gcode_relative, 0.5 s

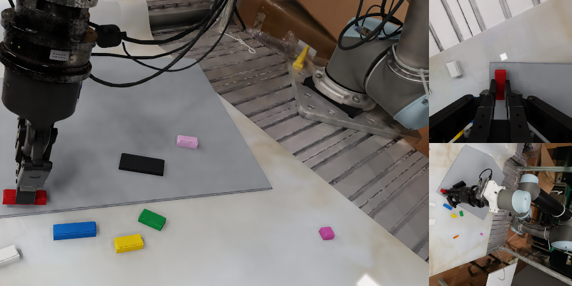R 684 -53 25, 19 8 -98, -39 -91 -15, 15. Camera 833 290 427, -65 -45 -61, -70 67 25

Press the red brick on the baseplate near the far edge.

G91 G1 X3.5 Y1.9 Z-0.8 A0.0 B0.0 C0.0 S0.3
